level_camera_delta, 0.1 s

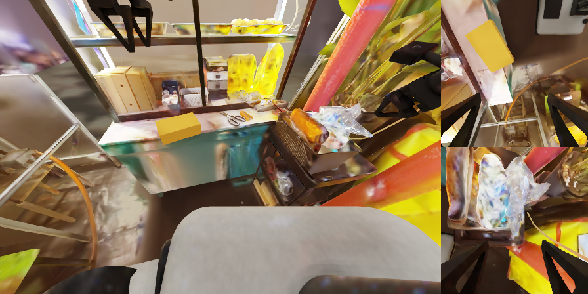R 464 155 307, 23 80 56, 88 -41 24, 71. L -209 41 411, 0 100 0, 0 0 -100, 89. Base. Camera 411, 0 71 70, 100 0 0

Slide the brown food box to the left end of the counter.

R500500500500500500501 L500500500500500500499 B510503496
